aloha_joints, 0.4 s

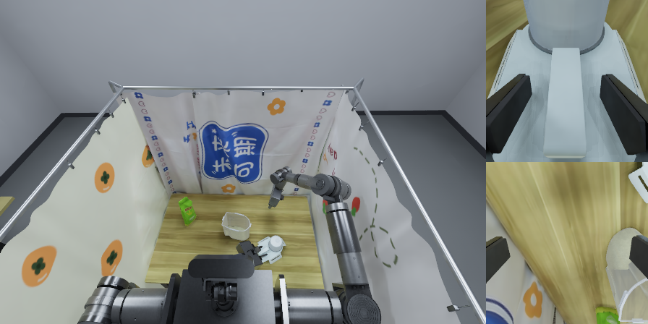R joints 16 94 -50 -59 -37 -50 -36, 593 -208 224, 5 18 -98, -96 28 0, 80. L joints -80 -106 152 -86 16 40 0, 362 -154 43, 41 -72 -56, -87 -50 0, 46. Camera -124 -67 1369, 67 2 -74, 1 -100 -2
[-1.402, -1.853, 2.654, -1.506, 0.284, 0.699, -0.005, 0.57, 0.278, 1.632, -0.878, -1.038, -0.644, -0.880, -0.626, 1.00]

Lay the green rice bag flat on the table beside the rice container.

[-1.442, -1.867, 2.716, -1.776, 0.262, 1.102, -0.001, 0.84, 0.278, 1.632, -0.878, -1.038, -0.644, -0.880, -0.626, 1.00]
